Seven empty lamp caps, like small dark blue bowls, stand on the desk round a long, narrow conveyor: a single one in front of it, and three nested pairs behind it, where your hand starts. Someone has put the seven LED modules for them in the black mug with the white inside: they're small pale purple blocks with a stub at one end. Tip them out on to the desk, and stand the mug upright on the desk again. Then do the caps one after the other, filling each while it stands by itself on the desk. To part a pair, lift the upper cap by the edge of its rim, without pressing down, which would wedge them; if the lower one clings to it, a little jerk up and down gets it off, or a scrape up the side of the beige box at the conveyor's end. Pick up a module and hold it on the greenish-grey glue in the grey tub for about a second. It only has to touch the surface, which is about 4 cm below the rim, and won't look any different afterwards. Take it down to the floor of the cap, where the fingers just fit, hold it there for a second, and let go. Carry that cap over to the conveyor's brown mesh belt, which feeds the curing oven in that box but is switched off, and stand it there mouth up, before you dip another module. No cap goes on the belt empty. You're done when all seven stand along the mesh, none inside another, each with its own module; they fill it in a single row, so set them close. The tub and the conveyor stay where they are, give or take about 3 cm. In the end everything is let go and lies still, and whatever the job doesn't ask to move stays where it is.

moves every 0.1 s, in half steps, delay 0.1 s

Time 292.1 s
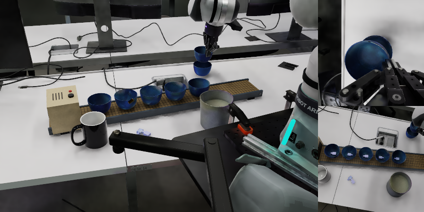C533 R553636577493597522529523407003e568507469

hold
R499496502
R501496504
R501496504
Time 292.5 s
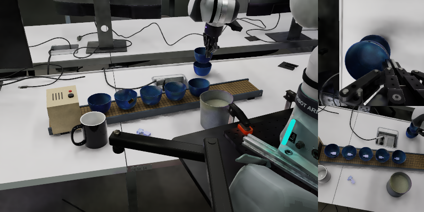C533 R553637576493597521530522407003e567507469

R501498504
R501500504
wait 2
R499502502
R499502502
R502492493
R507484481
R520480453
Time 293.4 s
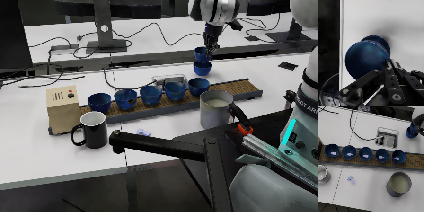C533 R553636576493598521530522407003e567506468

R531476427
R539476410500500500496
R541478397
R542478390
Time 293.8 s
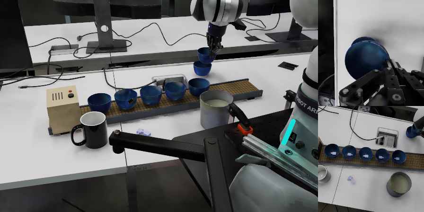C533 R557634570495598520530521407003e568500466

R540480385499500502496
R529482404
R530482406
R530484406
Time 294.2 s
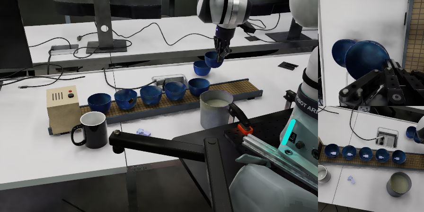C533 R563634557496598518529519406003e570491463

R534488399
R528488415
R529488413
R531488412
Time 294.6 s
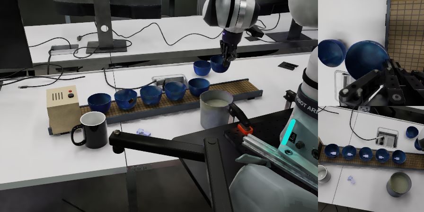C533 R567634545495598518529518406003e574485461

R535490403503498503496
R529488419
R531490418
R533492418
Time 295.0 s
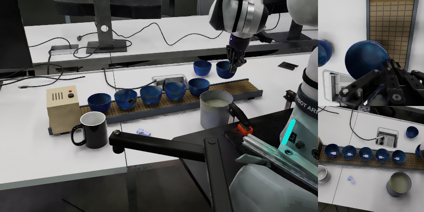C533 R571635535495598517529518406003e578482459

R536496409502498501496
R530494423
R532496422
R532498422
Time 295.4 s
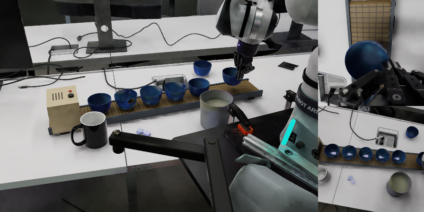C533 R577637522494599516529517406003e584479458

R534502414
R530500429504500499496
R530508429
R530514429
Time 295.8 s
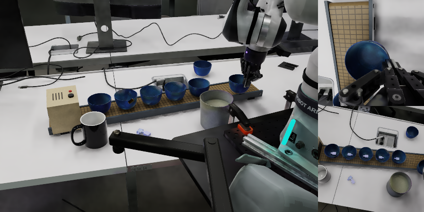C533 R581640511494599515529516406003e590479457

R528520430
R528530436
R523536448504496499496
R516536462
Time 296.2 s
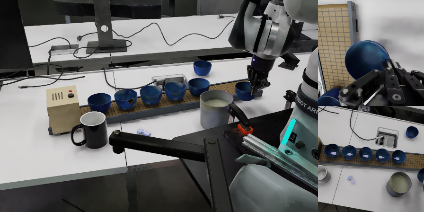C533 R586643501495599515529516405003e594480458

R506528477
R501524489
R499522496504498501496
R501522502504498501496
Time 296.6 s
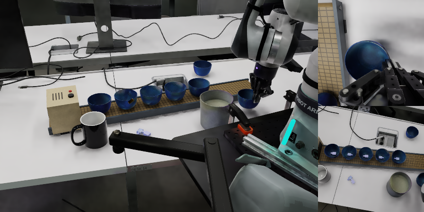C533 R587647496495599514529515405003e597484460

R502522506506498500496
R503522510507498502496
R505524509507498502496
R505526509506498500496
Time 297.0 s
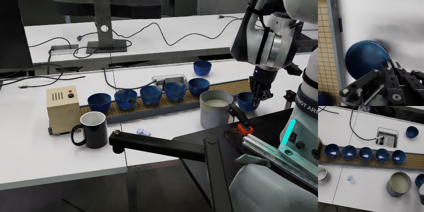C533 R587650495495599513529514405003e597486462

R503520512506498500496
R501514512506498500496
R502508514506498500496
R502506514508498500496
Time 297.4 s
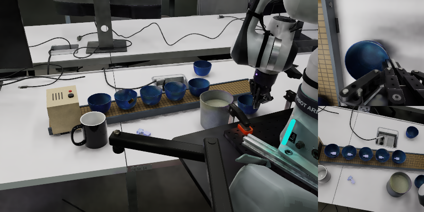C533 R587652494495599513529514405003e598489463

R502504514508498500496
R501504512506498500496
R500504508
R500502506
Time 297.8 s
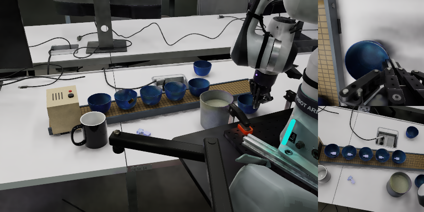C533 R588653495495599515530516406003e599490463

R499502504
R499500502
hold
hold
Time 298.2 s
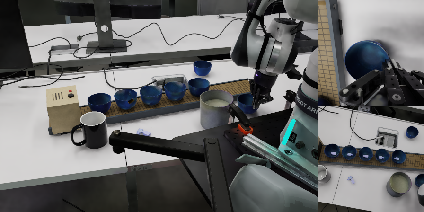C533 R588653496495599516530517406003e600491463

hold
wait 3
R501498498500500500526
R501498498500500500526
R501498498500500500525
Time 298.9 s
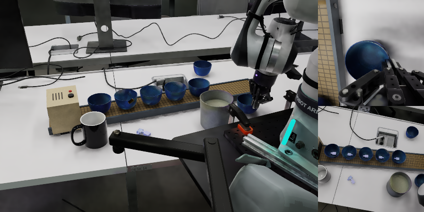C533 R588653496495599516530517406009e600491463

R501498498500500500515
R501498498500500500505
hold
hold
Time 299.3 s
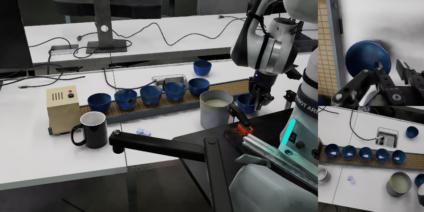C533 R588653496495599516530517406030e600491463

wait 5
R500466494500502500500
R502432491500504500500
R493410490498510501500
R482396488496516501500
R464398483492522502500
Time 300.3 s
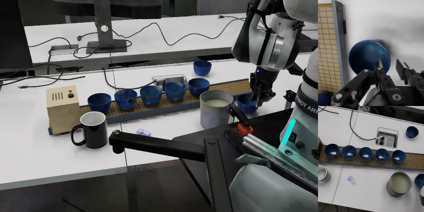C533 R588647496495598518529518406029e599485460

R448406479492524500500
R428420475492524500500
R413430471492524500500
R423448472492520500500
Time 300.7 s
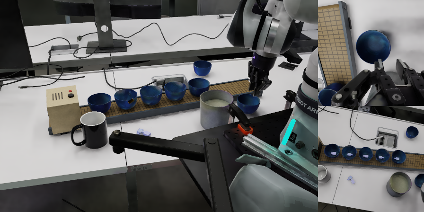C533 R582636495496599516519517403029e592474453

R421460472492522500500
R421468472494524500500
R416472474494526502500
R405478473494526502500
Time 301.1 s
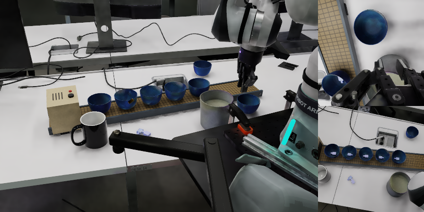C533 R572631492497599514512514402029e581469448

R401482472492528502500
R399486474492528502500
R421488487495522504500
R417492492497522503500
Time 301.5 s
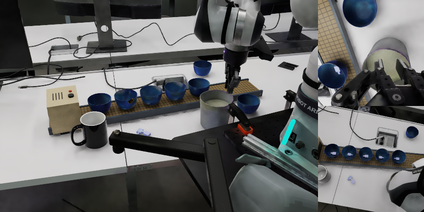C533 R559630486499599512501512401029e568467443

R416498490495524504500
R406502489495526504500
R419502494495522504500
R412506492495522504500
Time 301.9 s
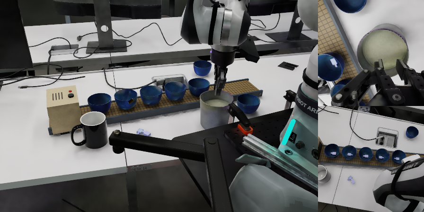C533 R547630483500599510492510401029e557467437

R410512490495524504500
R401518489495526504500
R419518492496522501500
R416524490496522501500
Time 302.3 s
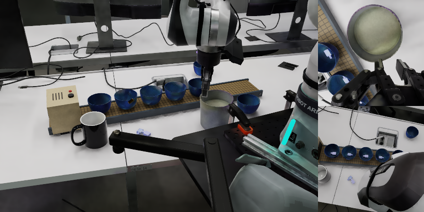C533 R537630481500600509484508402029e549467432

R414528489496524501500
R403530488494526502500
R419526494496522501500
R415528493496522501500
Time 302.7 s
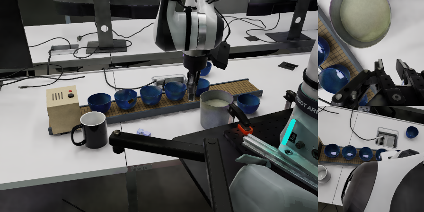C533 R525632478500600507474507404029e541470427

R410530492494524502500
R401534489494526502500
R419528494496520501500
R416532490496520501500
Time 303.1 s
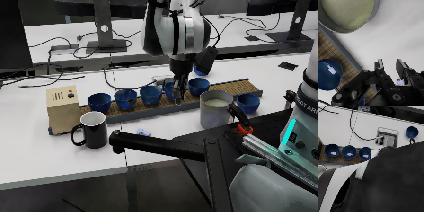C533 R514635476500600505466505406029e534474424

R412536490496524501500
R401540487494526502500
R416534490496520501500
R418538490496520501500
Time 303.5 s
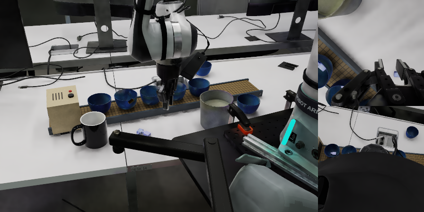C533 R504638473500600503457503410029e529478420

R425538492496520499500
R427538492496520499500
R431534492496516501500
R438530493498514501500
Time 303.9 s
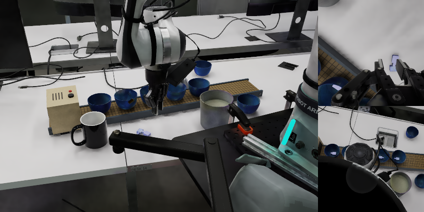C533 R496642471500600502450502413029e524482418

R448526494498512501500
R455524494498512501500
R459522495496510501500
R463522496496510501500
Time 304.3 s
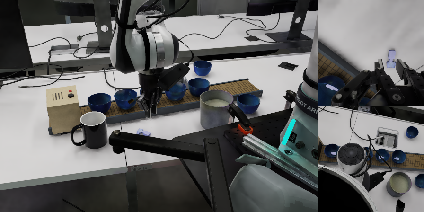C533 R491645471500600502447502415029e521486417

R463522496496510501500
R463522494496510501500
R462522492496510501500
R466518491498508501500
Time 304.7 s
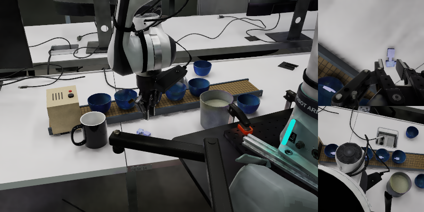C533 R489647471500600501445501417029e520488417

R471514492498506501500
R473512491
R475510493
R476508494
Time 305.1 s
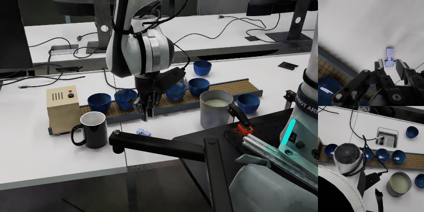C533 R488648470501600501444501417029e519489417

R476508494
R480506495
R487506497
R494504500
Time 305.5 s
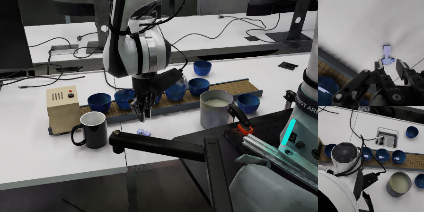C533 R486649470500600500443500418029e518490416

hold
hold
R502498501
hold
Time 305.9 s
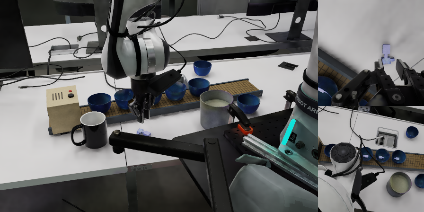C533 R485649470500600500442500418029e517491415

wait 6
R508518492
R513534488500498500500
R517546485
R517550493
R511548501502494501500
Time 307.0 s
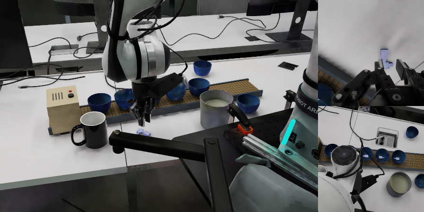C533 R486652468501600499442499419029e517492416

R504542507503494503500
R497536513503496503500
R496532514505496503500
R496528514505496503500
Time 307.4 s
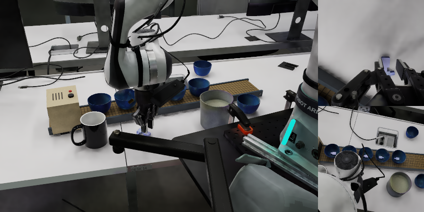C533 R488658466501600498442499418029e516496419

R494528510505496503500
R496528509505496503500
R496524509
R497518511
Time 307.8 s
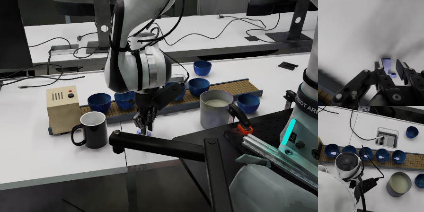C533 R488660466501600498442499418029e515499420

R497512511
R497508511
R497508511
R498508509
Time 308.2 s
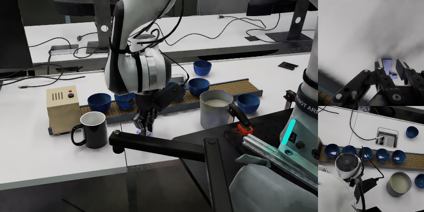C533 R488661467501600499443499418029e515500420

R500506506
R499504502
hold
hold
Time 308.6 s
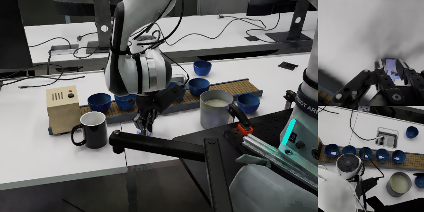C533 R488663468500600500444500417029e515501421

hold
R500498500500500500470
R502498499500500500470
R502498499500500500473
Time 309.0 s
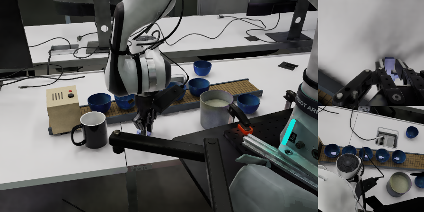C533 R487663468500600500444500417021e515501421

R502498499500500500483
R502498499499500498484
R502498499499500498484
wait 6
R501500496
